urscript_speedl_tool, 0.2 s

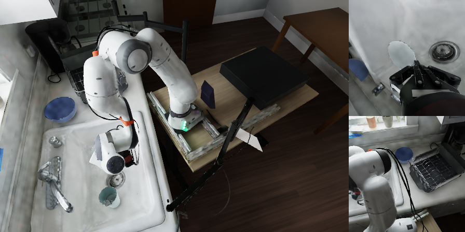R -377 980 375, -45 82 36, 37 53 -76, 4. Camera 922, 0 82 57, 100 0 0

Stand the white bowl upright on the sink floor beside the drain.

speedl(in_tool([0.029, 0.057, 0.061, 0.03, 0.03, 0.01]), a=5)
rq_move(254)
